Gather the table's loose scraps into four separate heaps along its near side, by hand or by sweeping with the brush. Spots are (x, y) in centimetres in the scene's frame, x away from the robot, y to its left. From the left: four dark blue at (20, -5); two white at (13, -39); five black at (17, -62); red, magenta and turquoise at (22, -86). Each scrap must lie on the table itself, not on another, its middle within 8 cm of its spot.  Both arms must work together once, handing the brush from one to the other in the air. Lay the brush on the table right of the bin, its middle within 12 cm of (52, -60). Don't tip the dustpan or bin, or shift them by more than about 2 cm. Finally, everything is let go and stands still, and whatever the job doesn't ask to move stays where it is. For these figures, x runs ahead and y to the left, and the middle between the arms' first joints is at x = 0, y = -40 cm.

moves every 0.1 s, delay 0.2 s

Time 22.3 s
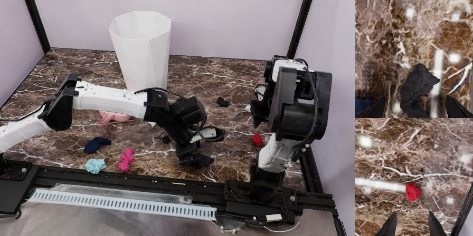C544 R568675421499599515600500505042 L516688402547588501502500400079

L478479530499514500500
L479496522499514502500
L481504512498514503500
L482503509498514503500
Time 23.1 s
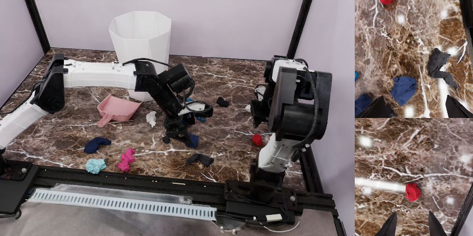C544 R568675421499599515600500505042 L510677416550586491480501402079

L488497508498507501500
L490496507498506501500
L491496507498506500500
L492495505498504500500
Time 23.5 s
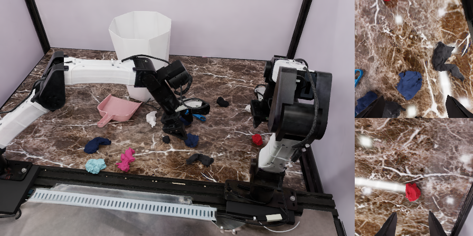C544 R568675421499599515600500505042 L508677420549586488475501403079

L493497503498503501500
L493498501498502501500
L494498500497502501500
L494498500497502501500
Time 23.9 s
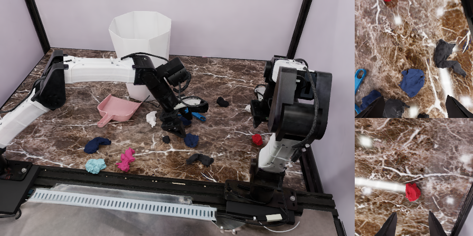C544 R568675421499599515600500505042 L507677421549586487473501404079

L494498500497502501500
L495498501
L497497501
L499497500
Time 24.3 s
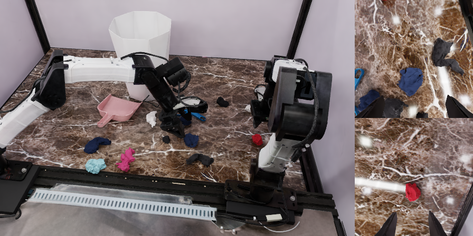C544 R568675421499599515600500505042 L506677421548586485472499404079

L500497499
hold
hold
hold
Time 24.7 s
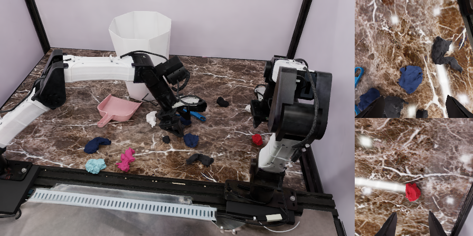C544 R568675421499599515600500505042 L505676421548586484471498404079

L508511501499506496500
L513520502498512493500
L514522503498512493500
L515532503498510494500
L511542501498507497500
